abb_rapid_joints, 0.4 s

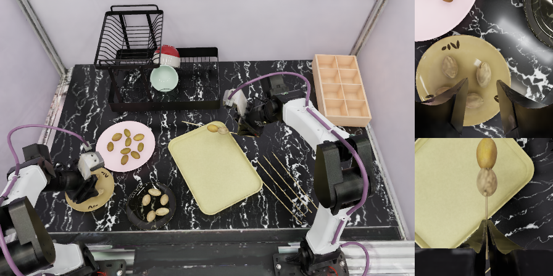R joints 12 104 79 -39 -37 -52, 381 -137 129, 21 67 -71, 96 -29 1, 2. L joints 22 79 41 -42 39 75, 242 318 63, 36 -53 -77, -83 -56 0, 37. Camera -151 -25 956, 53 -1 -85, -4 -100 -1
T_ROB_R: MoveAbsJ [12.0,104.1,78.6,-39.1,-37.4,-52.0], vmax, fine, tool0;
T_ROB_R: g_MoveTo 1.6;
T_ROB_L: MoveAbsJ [21.5,79.4,41.1,-42.2,38.8,74.7], vmax, fine, tool0;
T_ROB_L: g_MoveTo 37.4;

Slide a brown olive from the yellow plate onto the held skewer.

T_ROB_R: g_MoveTo 0.0;
T_ROB_L: MoveAbsJ [22.7,81.7,39.7,-40.9,39.5,80.0], vmax, fine, tool0;
T_ROB_L: g_MoveTo 38.2;
